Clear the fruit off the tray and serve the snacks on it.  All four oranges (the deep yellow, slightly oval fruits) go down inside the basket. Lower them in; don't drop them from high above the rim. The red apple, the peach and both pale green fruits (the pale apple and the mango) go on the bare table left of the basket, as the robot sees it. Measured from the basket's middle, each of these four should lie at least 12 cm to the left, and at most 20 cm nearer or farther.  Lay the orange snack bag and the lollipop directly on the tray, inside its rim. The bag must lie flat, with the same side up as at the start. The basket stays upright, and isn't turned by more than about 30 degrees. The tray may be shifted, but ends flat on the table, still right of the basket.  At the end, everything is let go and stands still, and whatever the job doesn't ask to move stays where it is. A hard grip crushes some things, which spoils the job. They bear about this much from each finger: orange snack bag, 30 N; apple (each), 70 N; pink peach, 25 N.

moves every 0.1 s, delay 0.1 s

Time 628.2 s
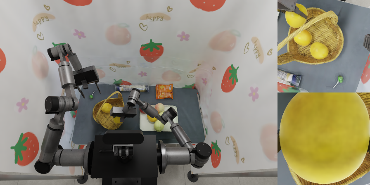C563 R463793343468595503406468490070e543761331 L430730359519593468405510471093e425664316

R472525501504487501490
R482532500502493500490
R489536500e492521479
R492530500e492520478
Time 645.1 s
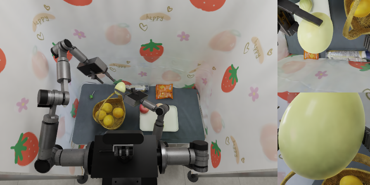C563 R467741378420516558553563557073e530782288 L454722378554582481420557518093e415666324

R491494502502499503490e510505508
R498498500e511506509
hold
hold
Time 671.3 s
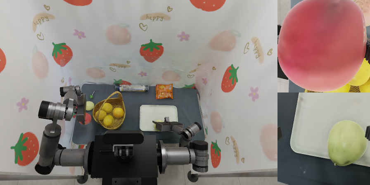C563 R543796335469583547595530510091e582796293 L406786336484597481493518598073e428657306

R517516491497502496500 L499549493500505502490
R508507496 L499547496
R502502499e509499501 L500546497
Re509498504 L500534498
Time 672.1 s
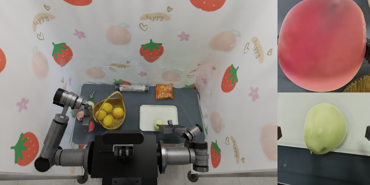C563 R548800333473585546596526508091e590797287 L406815334482597481497518598073e429672323

hold
hold
hold
R497512499 L500500500500500500520
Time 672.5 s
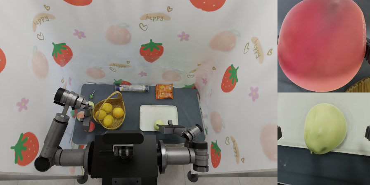C563 R548800333473585546596526508091e592798283 L406816334482597481497518598073e429674324

R495524499 L500500500500500500520
R495527500 L500500500500500500515
R495526503
R495523506 L502487502
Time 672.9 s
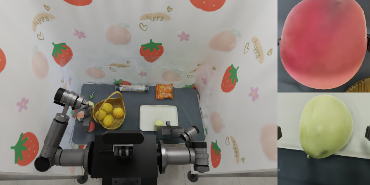C563 R545808334473585546596527508091e596798272 L406816334482597481497518598091e429673324

R495520508 L504475504
R495517508 L504459508
R495515507 L504447510
R497509504500500500460 L497442511
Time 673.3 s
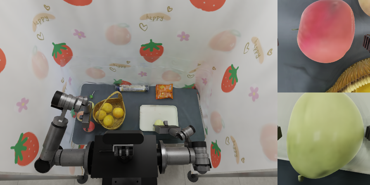C563 R543817337473585546596527508091e599797265 L408802335483597481497519598091e430666316

R500502501500500500460 L490441510
R500500500500500500460 L488446509
R500500500500500500460 L488451507
R500500500500500500460 L491466505
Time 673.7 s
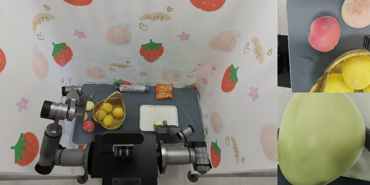C563 R543818338473585546596527508072e599797264 L404776339482597481497519598091e428655303

R500500500500500500460 L494479503
L497490501
L500497501
hold
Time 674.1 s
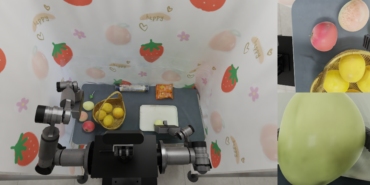C563 R543818338473585546596527508072e599797264 L402770340482597482497518598091e426653299

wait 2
R501488498 L502490504499492500500
R502476497 L504480508497485500500
R501464498 L510468513494476499500
R502457496 L514459517493467499500
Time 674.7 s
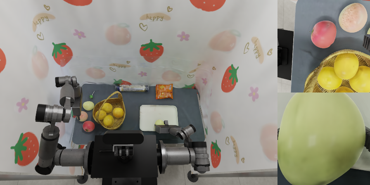C563 R544812336474585545596526507072e595798272 L403763343486596475480522596091e425654302

R495453500502499503490 L519460517493465499500
R488453504502498505490 L523461518492465498500
R474456513502495508490 L528463518492465498500
R479476511501496506490e475488530 L517481510496480499500e492507514
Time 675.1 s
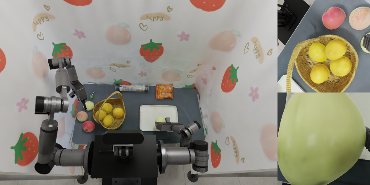C563 R538790338466583545594532511072e579794300 L414743352508592461429533563091e418658314

R477477511501496508490 L519482510496481499500
R463468519501494512490 L535473516493467499500
R456466523502493514490 L542473518492464498500
R456467523502493515490 L548477518492466498500
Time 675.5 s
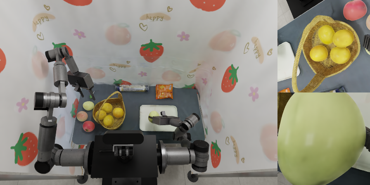C563 R524779345450575543586547519072e567788311 L428733359526588461410537524091e415661320

R455467523502493514490e486491511 L552480517493466499500
R455467523502492514490e488491510 L555485516494467499500
R456467522502492514490 L556488516494469499500
R456466522501493514490 L552489514495472498500
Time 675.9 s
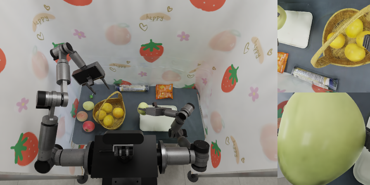C563 R507766354432563538574562528072e561785314 L448727366544584469410538477091e416663321

R457467522501493514490 L547490512495475499500
R456467522502493515490 L533493508496483500500
R456467522501493515490 L520496505498490499500
R460470520501493513490 L509498503500495499500
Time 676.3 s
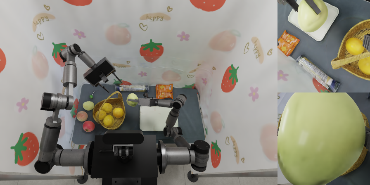C563 R488752364417546531555575536072e552781316 L465723370553582479423537447091e422663318

R465472518501494511490 L502500501
R476480512501496508490
R484487507501497505490
R492494503
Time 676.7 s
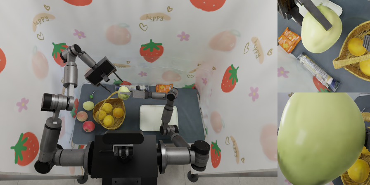C563 R475742370409533525540582541072e546777317 L466723371554582481425537445091e423662317

R499498501
hold
hold
L504508501
L508517501
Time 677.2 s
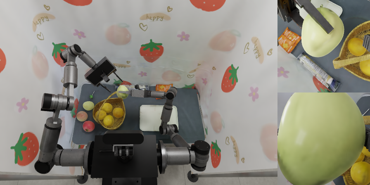C563 R474741371408532524539582542072e546776317 L467724371554582482425537445091e424663317

L510522501
L511524501
L510520499
L509517497
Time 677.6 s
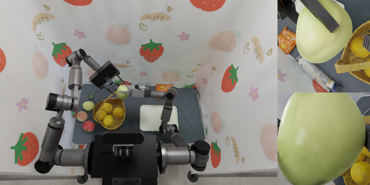C563 R474741371408532524539582542072e546776317 L471732372554582482425537445091e427665317

L510516497
L510515497
L509513497
L508512497
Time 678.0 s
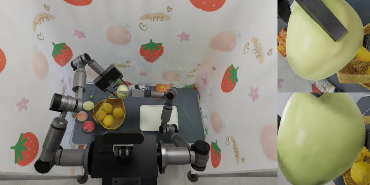C563 R474741371408532524539582542072e546776317 L475739370554582482425537445091e430666316

L504506498499500500460
L501501500499500500460
L500500500500500500460
L500500500500500500460
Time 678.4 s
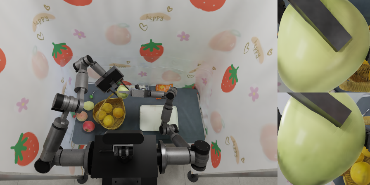C563 R474741371408531524539582542072e546776317 L477742370554582481425537445071e431667316

L500500500500500500460
L500500500500500500460
L500500500500500500460
hold
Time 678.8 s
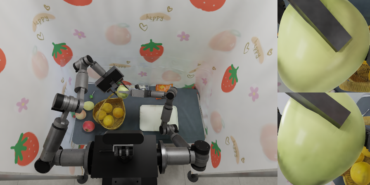C563 R474741371408531524539582542072e546776317 L477742370554582481425537445070e431667316

hold
hold
hold
hold
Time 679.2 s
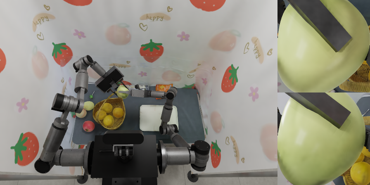C563 R474741371408531524539582542072e546776317 L477742370554582481425537445070e431667316

R499500500500500500520
R499500500500500500520
R500500500500500500515
hold
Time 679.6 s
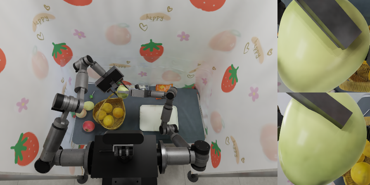C563 R474741371408531524539582542091e546776318 L477742370554582481425537445070e431667316

hold
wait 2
R512496497 L486498503
R524492493 L473495505501501501490
R540492494499503501500 L458487500502507502490
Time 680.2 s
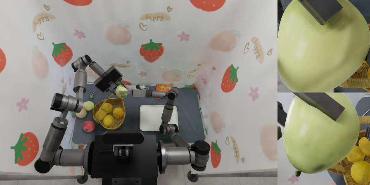C563 R477739370408531524538582542091e547776318 L473741370554582480425537446070e429667317

R553493495498505501500 L447480493503513503490
R555508505495511502500 L446485483506522506490
R553521515493516504500 L448492473508531508490
R550529519492518505500 L451495469507533509490
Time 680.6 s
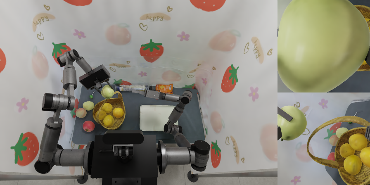C563 R499740371411529534540585533091e555779318 L451736365541587473410534472070e423662316

R548533522491520505500 L453497468508532510490
R548535523491520504500 L453503468507532509490
R547535523491519504500 L453508469506533508490
R547535523491517504478 L454518469504533506490
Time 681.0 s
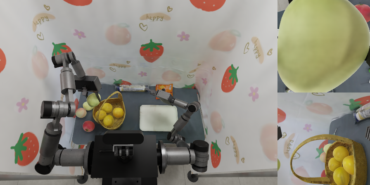C563 R520754380422529555540591509091e561789306 L430736351514594469406522525070e427658307

R547535522492516504478 L455527469501532505490
R547535522493516504488 L459537473498528504490
R546535521493515504500 L464544476495525503490
R546535522494514503500 L466549477494523502490
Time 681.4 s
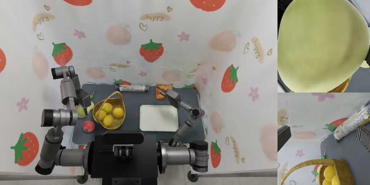C563 R543771392437533570533593487070e564794297 L409753337491594467430517569070e431656299

R546536522494513503500 L468550479493522502490
R546536521494512503500 L469550479493522502490
R546535521494512503500 L468551479493522501490
R542532520495512503500 L470552480493521501490
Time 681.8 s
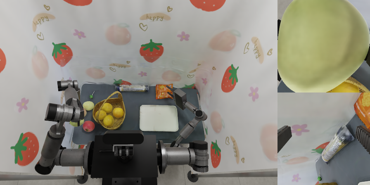C563 R561784400448536578526593474070e566795294 L397772329478591464453523585070e432659304

R538529518495511503500 L472553481493519502490
R527521513496507502500 L481551486495513501490
R517512508498505501500 L490549492497507500490
R508505504 L496548496499503500490
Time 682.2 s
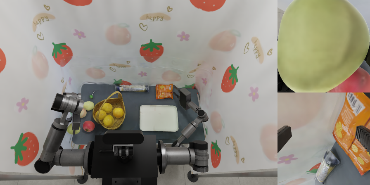C563 R575795407458540582519592465070e569795294 L387795322468587463474530592070e432668316

R502502501 L499547498
L500534498
L500523498
L500517500
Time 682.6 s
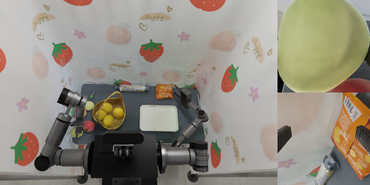C563 R576796408459540582518592464070e569795294 L387813321467587463476530592070e431679327

L500515499
L499508499
L499502499e495500503
hold
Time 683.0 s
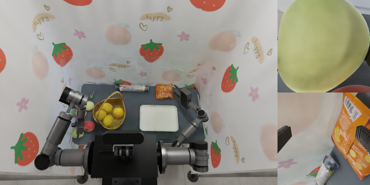C563 R576796408459540582518592464070e569795294 L387817321467587463476530592070e430683330

hold
hold
hold
R503509506 L500500500500500500523
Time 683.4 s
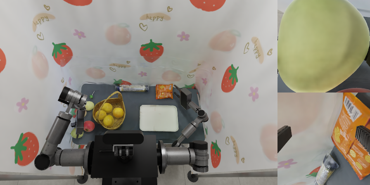C563 R576796408459540582518592464070e569795294 L386817321467587463476531592070e429683330

R506519513 L500500500500500500523
R508525517 L500500500500500500517
R509527518
R507526516 L505489505
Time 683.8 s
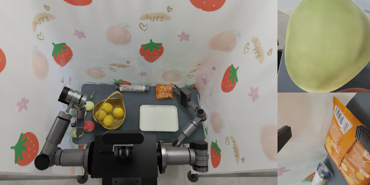C563 R579805413459540582518592464070e570795296 L386817321467587463476531592092e429682330

R504525515 L509478510
R497518510 L514464516
R490511505 L518453520
R486505505 L517453521
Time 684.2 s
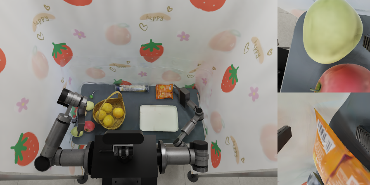C563 R579814419459540582518592464070e571794298 L391804326467587462476531592092e432676324

R485501505 L516455520
R486501504 L512468514
R486500504 L508481509e495491495
R492500502500499500494 L522476508504497493494e487478487
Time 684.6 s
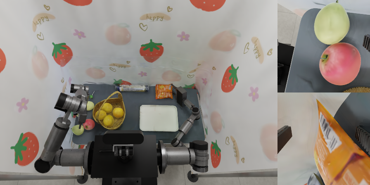C563 R574814421460540583518592465069e568794298 L397789333467587463476530592092e433667314

R498500500500499500494 L537468511508495486494
R499500500500500500488 L558442515515494478488
R500500500500500500488 L574420516520495471488
R500500500500500500488 L569408508522499473488
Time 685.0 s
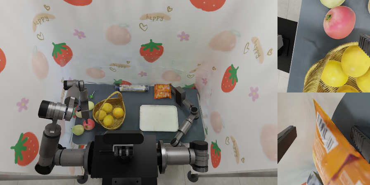C563 R572815421459540582518592465056e567793298 L417769338493597477476521595080e426653299

R500500500500500500488 L559403499523502478488
R500500500500500500488 L543407488525505485488
R500500500500500500488 L530412479525505490488
R500500500500500500488 L515421473527502496489
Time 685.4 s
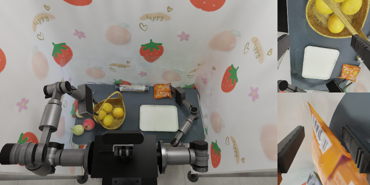C563 R572815421459540582518592465036e567793298 L442724335524596515483489598061e416645254

R500500500500500500488 L503430468528500500493
R500500500500500500488 L493438464528497503500
R500500500500500500488 L486444461528493504500
R500500500500500500488 L481449458529489502500
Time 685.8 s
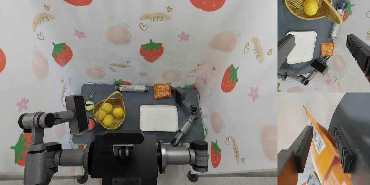C563 R572815421459540582518592465021e567793298 L441699322521585549481454587055e415660220

R500500500500500500489 L477453455530487500500
R500500500500500500491 L476459449530485495500
R500500500500500500494 L476463444530484490500
R500500500500500500495 L480470438531486481500
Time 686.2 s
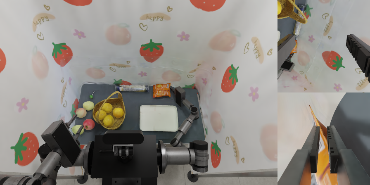C563 R572815421459540582518592465006e567793298 L430678298507550587459422548055e417699196

R500500500500500500495 L483475432532490475500e508598493
R500500500500500500495 L489481425531497470500
L494485421530503466500
L495488411530508466500
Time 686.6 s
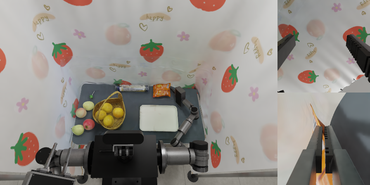C563 R572815421459540582518592465003e567793298 L425670270510507599427433513055e419732194

L495490401530511466500
L495494399528507472500
R500500500500500500504 L494496400526503478500
L498500412523499482500
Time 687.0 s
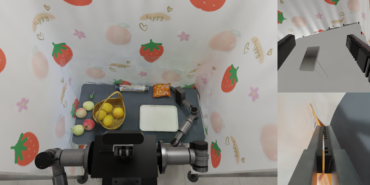C563 R572815421459540582518592465002e567793298 L423665227514458590404472501055e420752200

L502504425519495485500
L506505436517493488500
L510507445516493489500
L510506462511495492500
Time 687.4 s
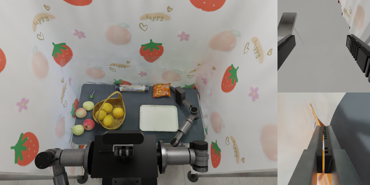C563 R572815421459540582518592465002e567793298 L425668192493429571401498488055e422749200

L508505478507496496500
L503502490504498498500
hold
hold
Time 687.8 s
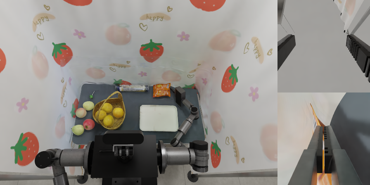C563 R572815421459540582518592465002e567793298 L428669186489425566401502485055e423747199

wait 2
L501500499e499498499
L504498494501497501500e498495497
L507496488503494501500e497492495
L510495483505493502500e496489494
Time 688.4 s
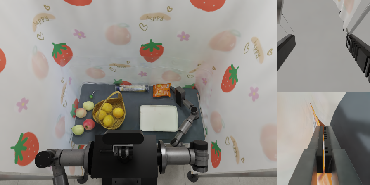C563 R572815421459540582518592465002e567793298 L428668184487424564402502482055e423745199

L513494479507493503500e495486493
L514494474508493504500e494483492
L515495470510494504500e493479491
L516496468511496505500e493479492
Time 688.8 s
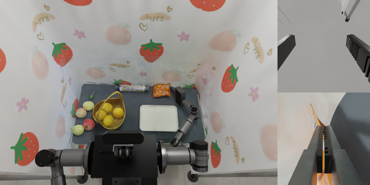C563 R572815421459540582518592465002e567793298 L435666172484415551404500470055e420738195

L515499466512498505500e492478492
L511501466513500505500e493481494
L509503467513502505500e494482495
L505504469512504505500e495480495
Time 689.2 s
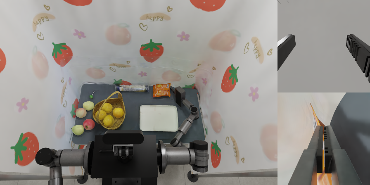C563 R572815421459540582518592465002e567793298 L440667159490407535405498469055e417731192

L501504473510505505500e494481496
L499504478509505504500e495486497
L498504484507504503500e495489498
L498502491503503501500e499495499
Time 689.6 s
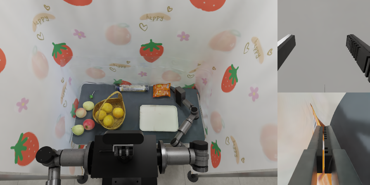C563 R572815421459540582518592465002e567793298 L441669147499402520403496475055e415724191

L499500497e501500500
hold
hold
hold
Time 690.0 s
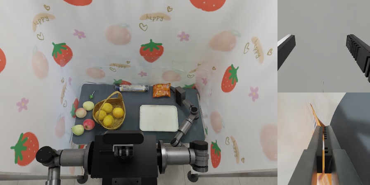C563 R572815421459540582518592465002e567793298 L441669146499402519403496477055e415723191

hold
R500488497 L503524485509498504500
R500477494 L507547470518496508500
R498470483 L510581461530494510500
R498466472 L511609455539493512500
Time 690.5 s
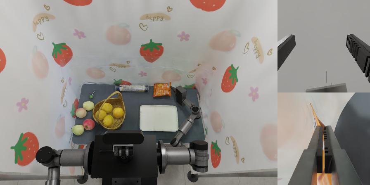C563 R572808419459540582518592465002e566794297 L443684137507400499404494472055e413725190

R495480456499501499500 L509620462543492512500
R492494444 L507623471545492510500
R491501440 L505623481547494509500
R492503440 L504623488548495509500
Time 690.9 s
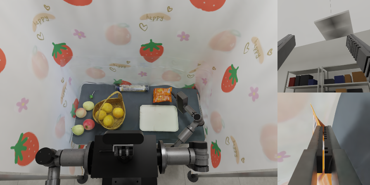C563 R570800399460541582519591464002e562796283 L447737122526425440409501459055e409732190

R491504440499501500500 L501619497548496510500
R491503440 L498616504548498511500
R493506446498501500500 L493609514547500512500
R494510452 L487603523546501513500
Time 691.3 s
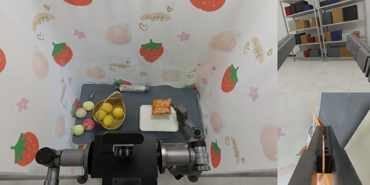C563 R566802370461542582519591463002e553794259 L446796123537499407409518464055e405727189

R497519465 L481589535543501513500
R499526475 L476578545540501514500
R500522487 L473566558538502514500
R500517495 L470556568537502513500
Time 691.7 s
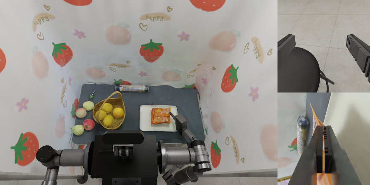C563 R565810359461543582520591462002e548790246 L438829140530556423405518476055e404717188

R500508499 L467543580537501513500
L466532588537501513500
L466520599538501512500
L467509608538501512500
